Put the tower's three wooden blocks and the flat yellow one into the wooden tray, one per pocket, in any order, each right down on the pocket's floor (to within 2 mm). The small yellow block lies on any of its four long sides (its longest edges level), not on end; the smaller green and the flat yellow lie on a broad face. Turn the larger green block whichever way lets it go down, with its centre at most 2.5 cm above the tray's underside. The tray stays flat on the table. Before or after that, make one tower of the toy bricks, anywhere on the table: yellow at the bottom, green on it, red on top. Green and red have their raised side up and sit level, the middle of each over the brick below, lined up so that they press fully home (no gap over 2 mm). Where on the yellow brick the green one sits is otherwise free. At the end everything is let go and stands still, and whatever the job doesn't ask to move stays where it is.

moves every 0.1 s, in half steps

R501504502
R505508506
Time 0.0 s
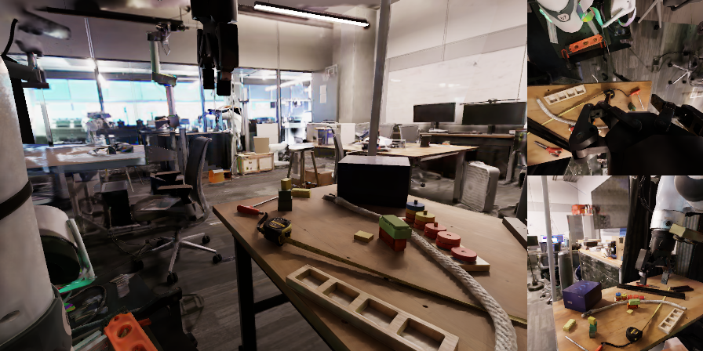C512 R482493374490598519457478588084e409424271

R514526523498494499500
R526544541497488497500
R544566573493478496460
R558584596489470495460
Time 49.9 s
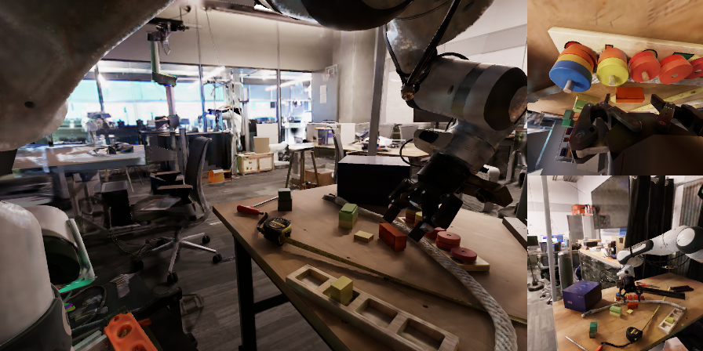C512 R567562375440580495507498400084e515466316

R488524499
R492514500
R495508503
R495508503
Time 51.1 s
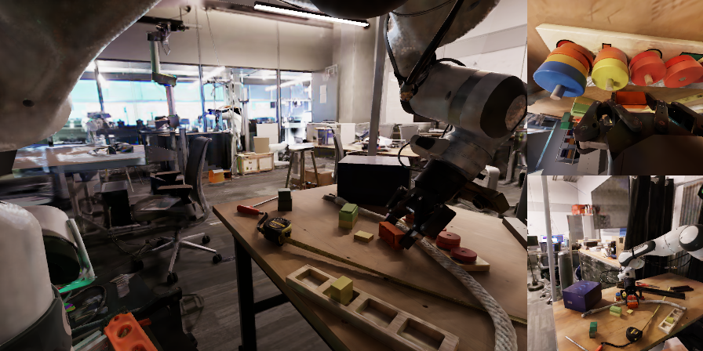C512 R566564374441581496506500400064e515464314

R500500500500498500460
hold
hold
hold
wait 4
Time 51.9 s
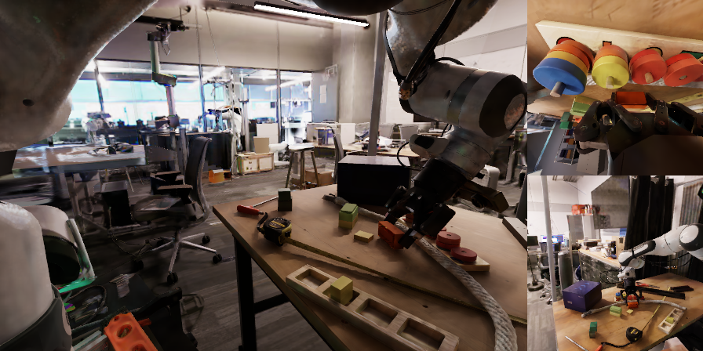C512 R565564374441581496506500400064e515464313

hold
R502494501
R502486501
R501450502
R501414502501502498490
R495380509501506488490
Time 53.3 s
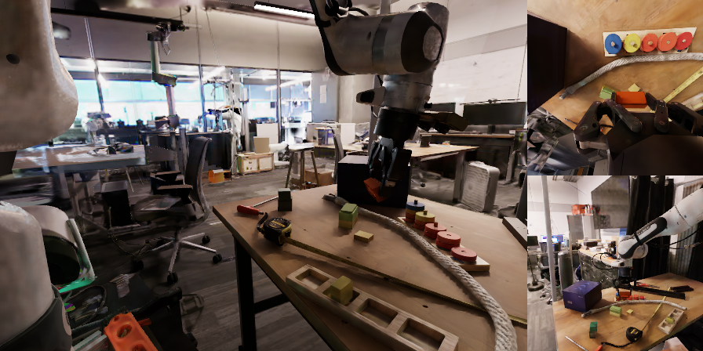C512 R562544388486599504491503400064e491431310

R445494509487530438490
R450490515487530436490
R453488518487530436490
R459486519487530436490
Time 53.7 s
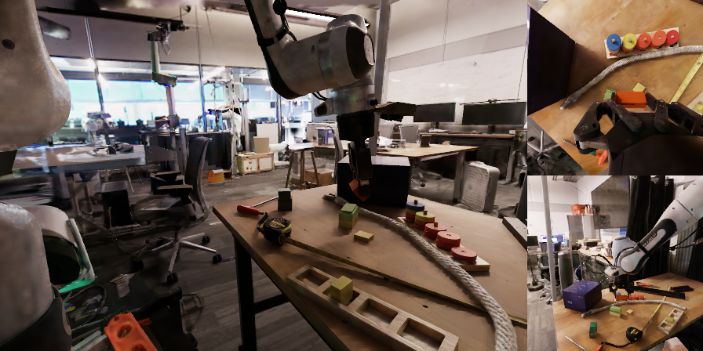C512 R556544393518598497480500402064e479423314

R462486522487530438490
R465486527489530438490
R468486530489530438490
R471486529486530440490
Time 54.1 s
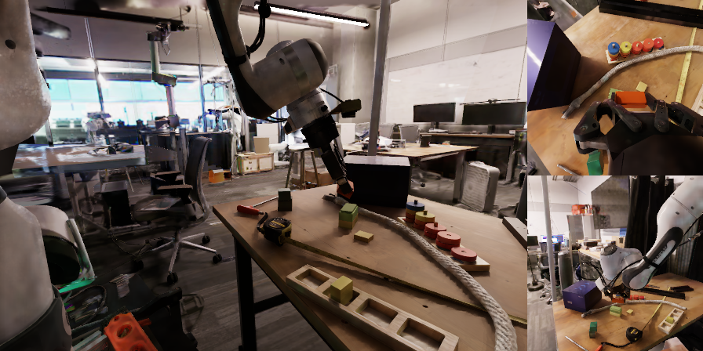C512 R551544397547587485469500405064e472422321

R472484532484530439490
R475488536484530441490
R479492544484530441490
R487502546484526447490
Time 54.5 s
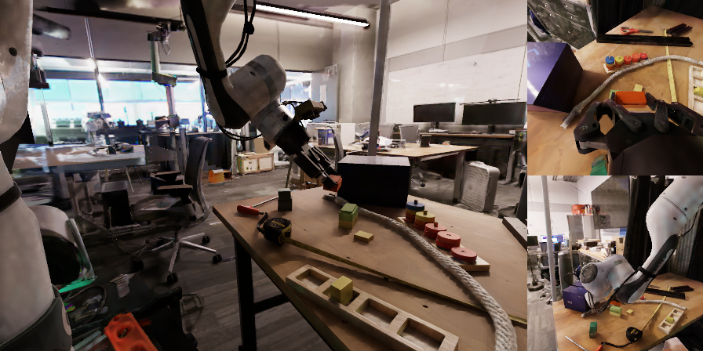C512 R545541400568567469458500409064e471424329

R491512545486524454490
R500538537492520469490
R506558529496516478490
R513558520499512487490
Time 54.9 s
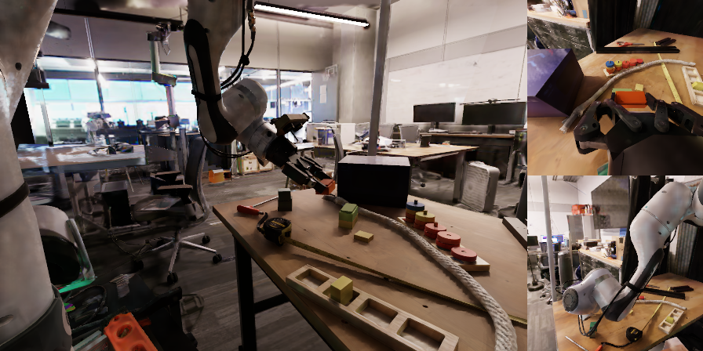C512 R542545404575554460452501412064e474432340

R513550514502508492490
R511530512504506493490
R507512512504506493490
R505500512504506493490
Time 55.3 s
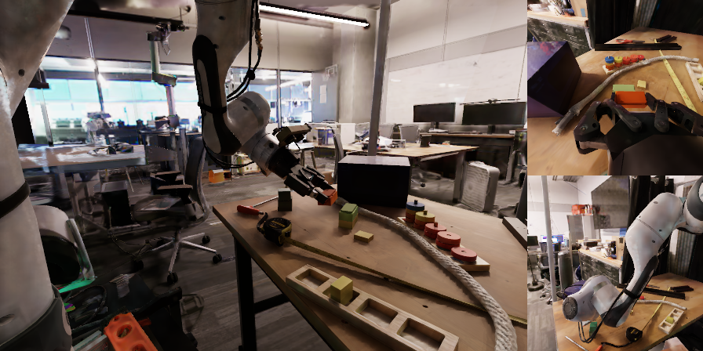C512 R544550404575553459451501413064e477435343

R502496513504506495490
R501498511504504495490
R500500508504504495490
R500502506503504497490
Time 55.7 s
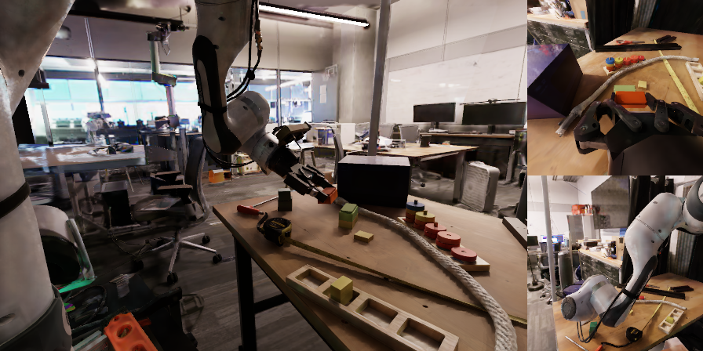C512 R544550405575552459451503413064e477436343

R501502504
R501502502
hold
hold
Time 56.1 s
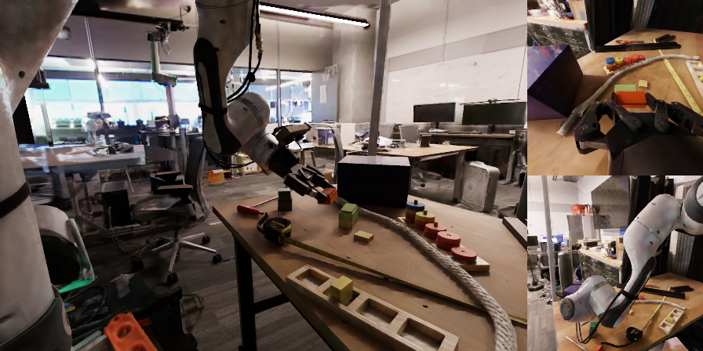C512 R544550406575552458450504414064e477437344

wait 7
R505498497
R510498495
R525498484
R538496478
R549496473
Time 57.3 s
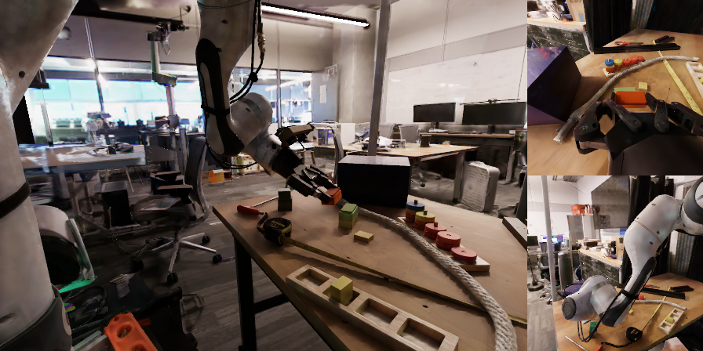C512 R547550404575551457449504414064e478437344

R554496472
R546498478
R534498483503496505490
R519500491503496505490
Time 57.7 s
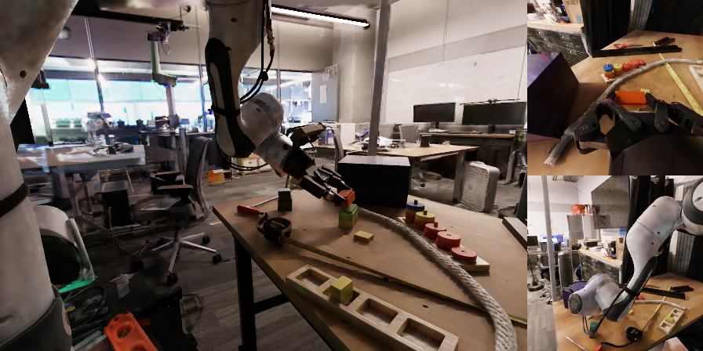C512 R553550400574550456447504415064e480437342

R509502498503494505490
R504502501501494504490
R504504501501494504490
R504506501501494504490
R504508501501494504490
R504510501501494504490
R504512501501494504490
R502514499501494504490
R502516499501494504490
R502518499501496504490
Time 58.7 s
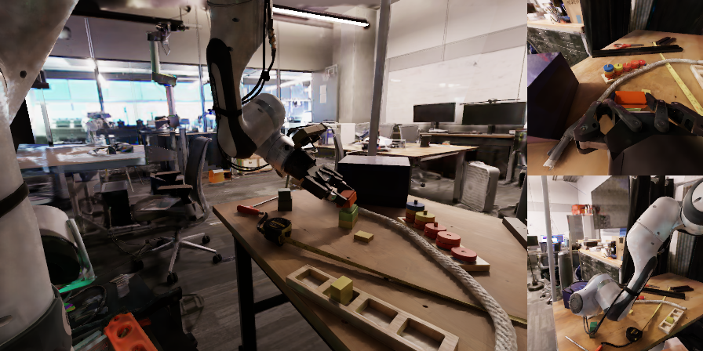C512 R554550400575550457448504415064e480437342

R502520499501496504490
R502518501501496504490
R502514501503496505490
R503512503503496505490
